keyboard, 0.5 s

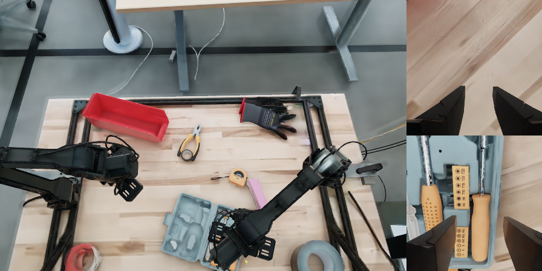R 120 985 118, -1 100 -1, 96 0 -29, 38. L -233 914 311, 22 95 22, 74 -1 -68, 27. Camera 1052, 1 89 45, 100 -1 0

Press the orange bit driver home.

R> d17 r33 w12 z2
